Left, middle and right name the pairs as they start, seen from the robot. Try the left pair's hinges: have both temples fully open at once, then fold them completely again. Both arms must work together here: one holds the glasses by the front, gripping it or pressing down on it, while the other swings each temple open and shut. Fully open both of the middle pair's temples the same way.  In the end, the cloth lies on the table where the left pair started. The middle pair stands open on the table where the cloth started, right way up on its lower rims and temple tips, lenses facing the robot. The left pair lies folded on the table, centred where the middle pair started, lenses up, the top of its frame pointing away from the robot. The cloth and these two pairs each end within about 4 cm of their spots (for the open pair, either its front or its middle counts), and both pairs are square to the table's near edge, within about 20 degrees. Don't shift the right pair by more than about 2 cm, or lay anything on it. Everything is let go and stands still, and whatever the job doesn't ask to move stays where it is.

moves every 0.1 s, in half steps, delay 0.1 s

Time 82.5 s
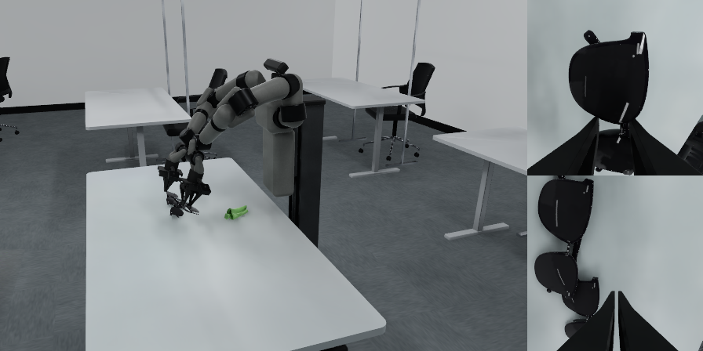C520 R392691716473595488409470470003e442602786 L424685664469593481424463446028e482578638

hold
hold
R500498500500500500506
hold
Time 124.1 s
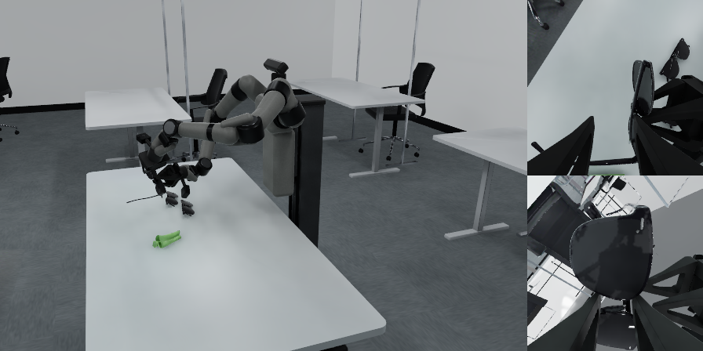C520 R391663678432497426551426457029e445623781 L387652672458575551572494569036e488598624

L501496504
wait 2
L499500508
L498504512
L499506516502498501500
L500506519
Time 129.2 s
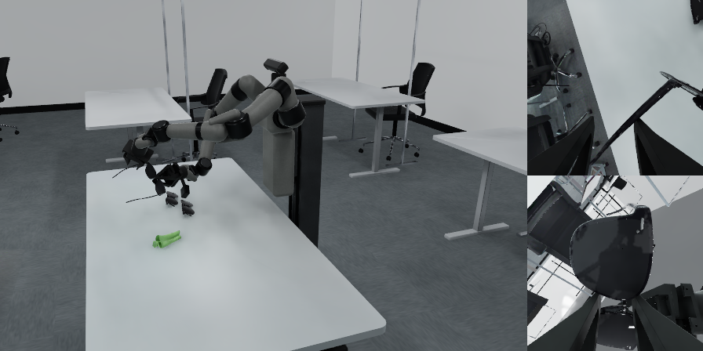C520 R390663679432497427551426456028e445623781 L371649679458579545588547499036e478596633

L489486507
L489486507
L500500500500500500500
hold
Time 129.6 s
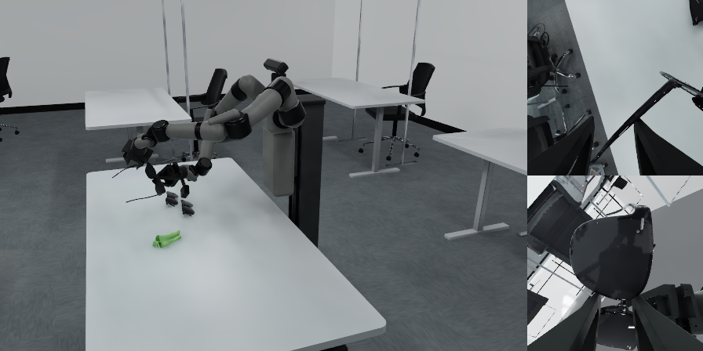C520 R390663679432497427551426456028e445623781 L370649679459579545589546499036e478596633

L499500497
L497498497
L510478482502496501495
L524460468504492501495
L538476469509478499492
L542504468512466496492
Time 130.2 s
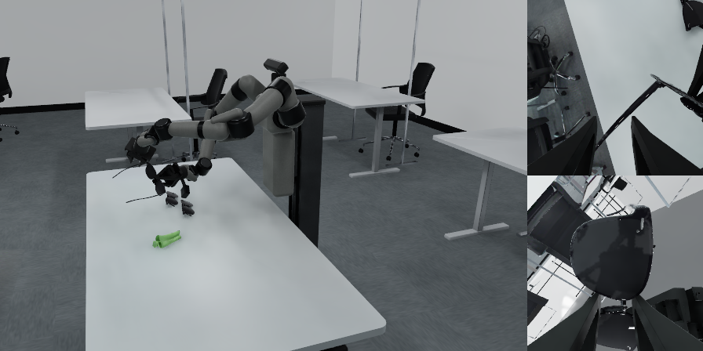C520 R390663679432497427551426456028e445623781 L374645678458578547588547502030e481595630

R497496501 L551532479514464490494
R497496501 L551542479515464488500
R497498501 L549538479516462489500
L549534479516464491500
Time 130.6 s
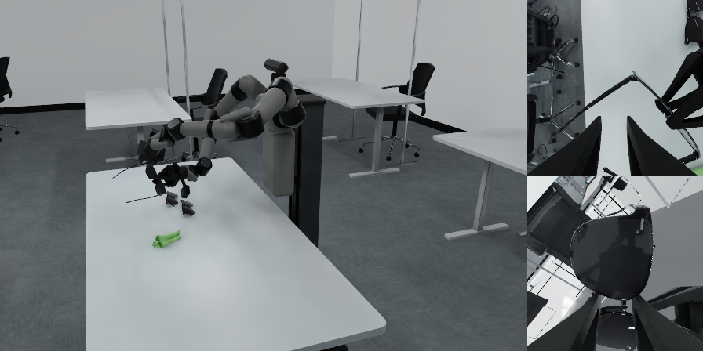C520 R391663679432497427551426456028e445623781 L383648676450575544587541528023e489593624

L551538479514464490500
L551540479515464488500
L553538482515464488500
L553538480515464488500
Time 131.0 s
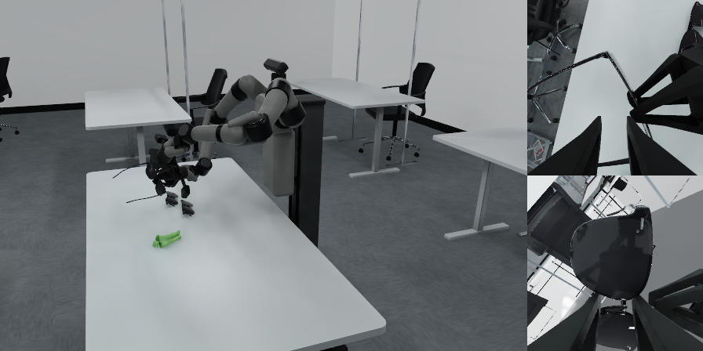C520 R391663679432497426551426456028e445623781 L392654675444572541579532552023e496596620

L550542483515464488500e534532482
L546542484514468490500e528534486
L532532487509478492500
L508526490504488495500
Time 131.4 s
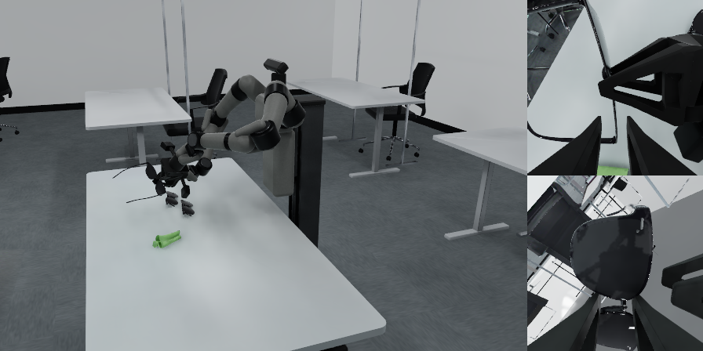C520 R391663679432497426551426456028e445623781 L402662674441572537568520570023e501601618

L492522497501494498500
L487522502
L487520502
L487516500
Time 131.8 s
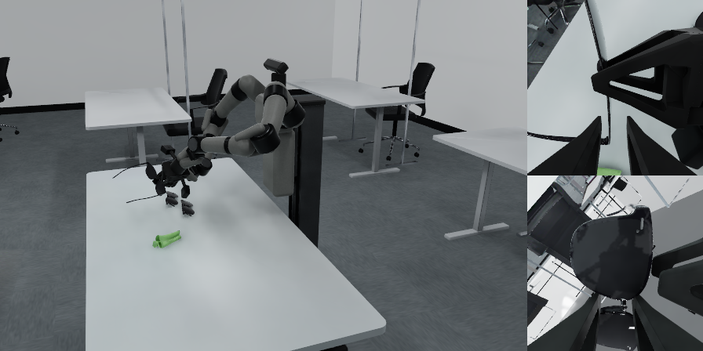C520 R391663679432497426551426456028e445623781 L401665674441572536566518573023e500604618

L488514498
L491516497499496497500
L491514497
L491514497
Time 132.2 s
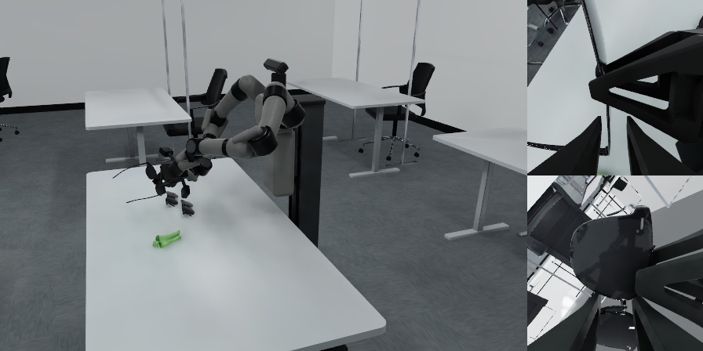C520 R391663679432497426551426456028e445623781 L400667676441572536566518573023e498606619

L494510494498498499495
L497506491498498499495
L499504491498498499492
L499504491498498499493
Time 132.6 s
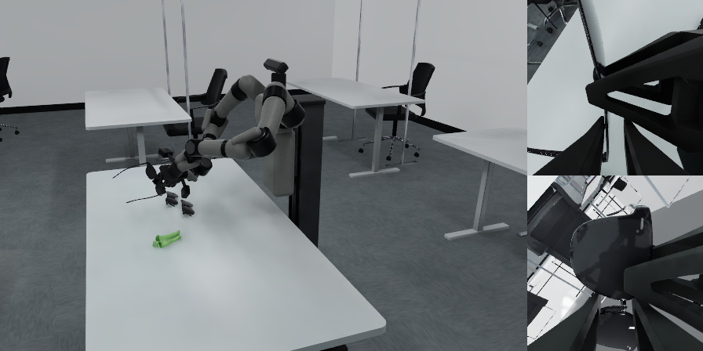C520 R391663679432497426551426456028e445623781 L399668676441572536566517573017e497607619

L499504491498498499494
L499504491499498497495
L500504494499498497495
L501504496499498497495
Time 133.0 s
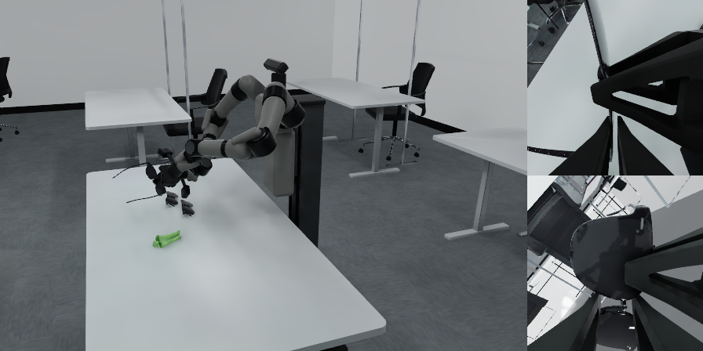C520 R391663679432497426551426456028e445623781 L398668675440572535565518574004e497607619

hold
hold
hold
L501500498500500500506
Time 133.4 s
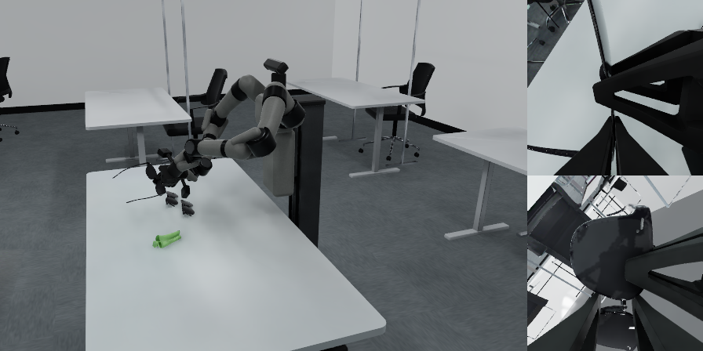C520 R391663679432497426551426456028e445623781 L398668675440572535565518574002e497607619

hold
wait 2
R499498502500500500514
R500498500500500500510
R500500500500500500506
